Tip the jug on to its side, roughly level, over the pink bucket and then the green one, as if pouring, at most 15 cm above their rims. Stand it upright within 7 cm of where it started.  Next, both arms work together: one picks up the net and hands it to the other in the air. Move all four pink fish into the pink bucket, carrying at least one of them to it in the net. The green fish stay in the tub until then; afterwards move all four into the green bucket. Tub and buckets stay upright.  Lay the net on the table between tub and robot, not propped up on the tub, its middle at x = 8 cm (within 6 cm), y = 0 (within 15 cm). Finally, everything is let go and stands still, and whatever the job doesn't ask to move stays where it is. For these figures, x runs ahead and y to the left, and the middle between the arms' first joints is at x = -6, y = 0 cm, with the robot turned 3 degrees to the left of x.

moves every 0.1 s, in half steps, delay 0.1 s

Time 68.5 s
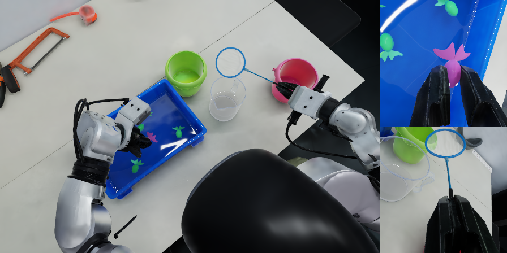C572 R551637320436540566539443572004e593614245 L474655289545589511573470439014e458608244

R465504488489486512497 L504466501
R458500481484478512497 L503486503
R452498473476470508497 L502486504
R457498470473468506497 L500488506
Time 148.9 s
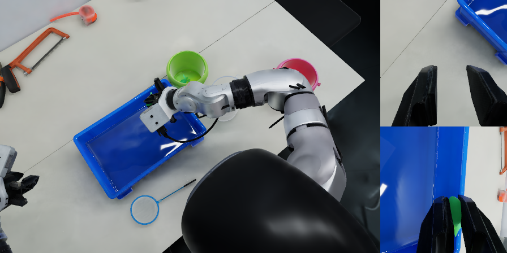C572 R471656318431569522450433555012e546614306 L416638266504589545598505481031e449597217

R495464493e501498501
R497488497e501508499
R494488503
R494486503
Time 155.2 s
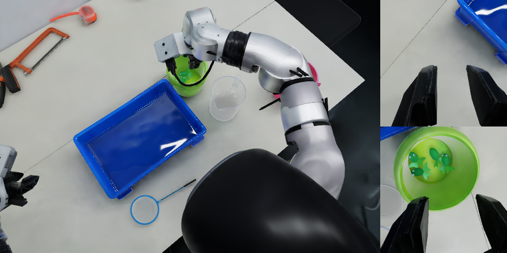C572 R500647345489597522473476593049e539599308 L416638266504589545598505481031e449597217

R497500494
R496498499
R494498497
R496498499
R494498497
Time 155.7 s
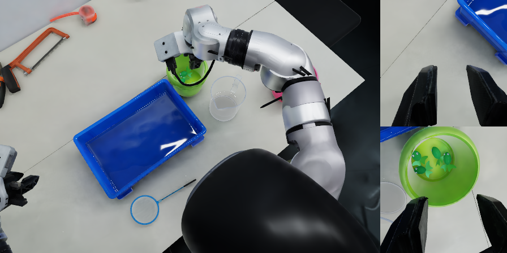C572 R501646344490597521473477593050e539598308 L416638266504589545598505481031e449597217

R496498499
hold
hold
hold
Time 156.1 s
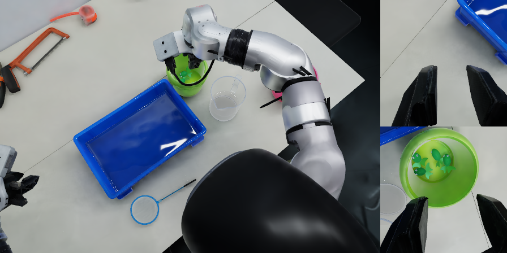C572 R500646344489597521473477593050e539598308 L416638266504589545598505481031e449597217

hold
hold
hold
hold
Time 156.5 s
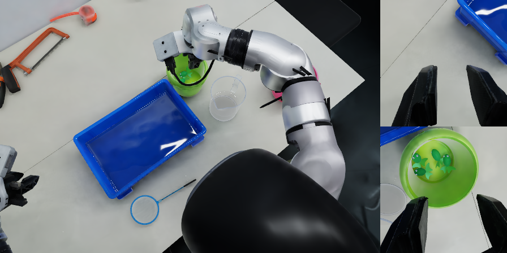C572 R500646344489597521473477593050e539598308 L416638266504589545598505481031e449597217

hold
hold
hold
hold
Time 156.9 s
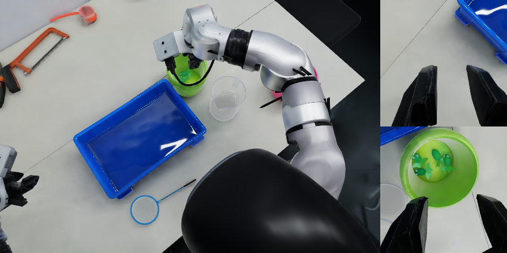C572 R500646344489597521473477593050e539598308 L417638266504589545598505481031e449597217

hold
hold
hold
hold
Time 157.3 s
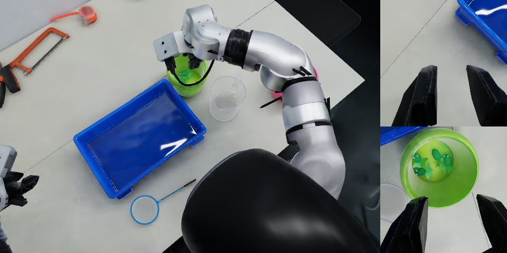C572 R500646344489597521473477593050e539598308 L417638266504589545598505481031e449597217

done
